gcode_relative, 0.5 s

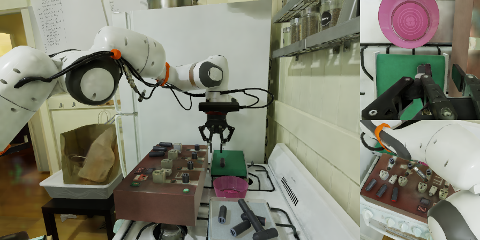R 702 138 141, -11 -14 -98, -83 56 1, 33. Camera 278 -530 420, 38 90 -20, 92 -39 -4

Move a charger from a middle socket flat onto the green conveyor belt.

G91 G1 X-97.5 Y-34.0 Z16.2 A-18.6 B12.1 C-2.1 S43.6
